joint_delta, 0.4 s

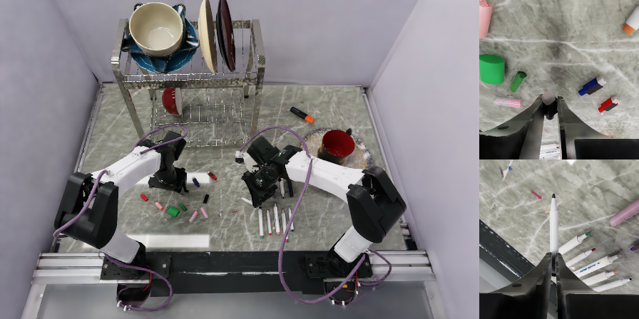R joints 42 94 61 -42 -18 7, 186 -55 71, -2 41 -91, 62 -71 -33, 8. L joints -22 89 54 -54 -4 -98, 238 188 51, 6 5 -100, 97 -23 5, 16. Camera -172 20 956, 50 -3 -87, -1 -100 2

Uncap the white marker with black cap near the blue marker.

R538326334544702679492 L470551470563540481484
